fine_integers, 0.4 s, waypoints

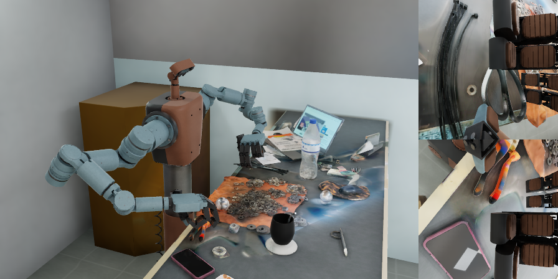R 293 -476 63, 3 1 -100, -99 -14 -3, 68, tips -73 -65 114, -90 -144 119, -67 -157 116, -14 -82 62, 5 -92 52. L 308 141 51, 10 0 -100, 38 -92 4, 53, tips -69 74 106, -84 143 115, -58 149 113, -12 83 61, 8 92 54. Base. Head -6 49. Camera 764 -1671 850, -32 88 -34, 94 34 0
29313,-47622,6320,-23467,20476,-294,6758,-7305,-6511,11383,-8978,-14365,11895,-6683,-15664,11597,-1416,-8155,6154,548,-9163,5216,30798,14136,5075,30608,6069,1464,5299,-6867,7424,10622,-8412,14350,11542,-5835,14934,11331,-1215,8269,6146,831,9238,5440,0,0,0,-979,8498

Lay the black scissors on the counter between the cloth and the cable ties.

29325,-47609,6335,-23456,20471,-310,7035,-7285,-6516,11376,-8960,-14330,11894,-6667,-15631,11598,-1417,-8163,6171,550,-9184,5277,30705,13841,2622,30622,6081,1513,4505,-6907,7410,10645,-8409,14343,11541,-5845,14958,11335,-1213,8245,6093,831,9216,5377,0,0,1,-996,8477
